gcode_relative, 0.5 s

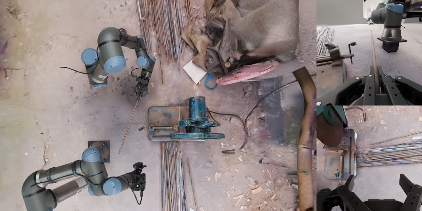R 374 -395 545, 45 -2 -89, -3 -100 1, 87. L 297 49 173, -32 -93 -16, -94 33 0, 9. Camera 502 -28 2009, -3 2 -100, 100 -1 -3

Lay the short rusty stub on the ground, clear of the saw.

T2 G91 G1 X1.2 Y-0.3 Z-78.8 A6.7 B-2.5 C-0.1 S0.0
